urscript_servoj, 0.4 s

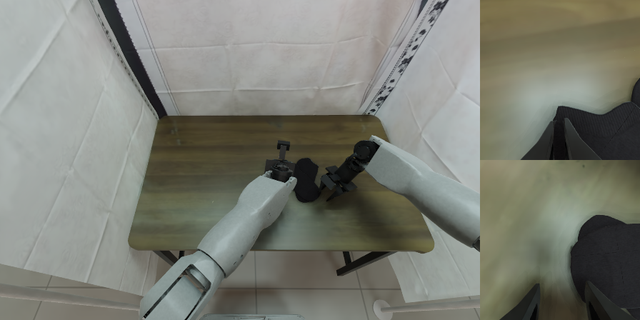R joints -36 -45 58 74 6 16 78, 529 -238 41, -28 42 -87, 85 53 -2, 39. L joints 21 1 -42 -68 38 32 -33, 662 -89 20, 69 -12 -72, -17 -99 0, 9. Torso joints -240. Base. Head 0 56. Camera 160 58 797, 56 0 -83, 1 -100 0
servoj([-0.6293, -0.7858, 1.0038, 1.2882, 0.0972, 0.2798, 1.3624]) # right
rq_move(146) # right
servoj([0.3600, 0.0257, -0.7275, -1.1803, 0.6651, 0.5661, -0.5837]) # left
rq_move(229) # left
set_torso([-0.240])
set_base([0.000, 0.000, 0.0000])
set_head([0.0000, 0.9744])

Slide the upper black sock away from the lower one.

servoj([-0.6101, -0.8068, 0.9695, 1.3245, 0.0548, 0.1715, 1.3091]) # right
rq_move(143) # right
servoj([0.2953, 0.0537, -0.6501, -1.2612, 0.6836, 0.5548, -0.6764]) # left
rq_move(255) # left
set_base([0.000, 0.000, 0.0004])
